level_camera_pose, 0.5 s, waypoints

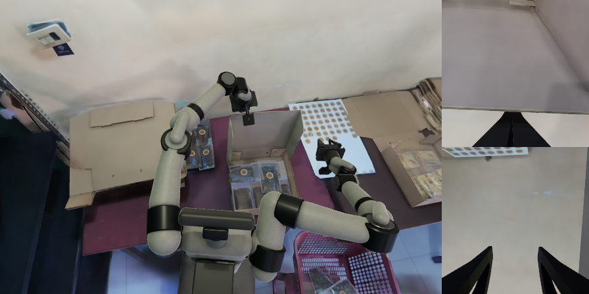R 448 964 609, 2 34 94, -100 0 2, 44. L 92 888 717, -3 98 20, -98 0 -19, 0. Camera 1263, 1 86 52, 100 -1 0
R612741402502534594400500502044 L523722429497598520402500481000

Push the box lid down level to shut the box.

L525723416498599512402501482000
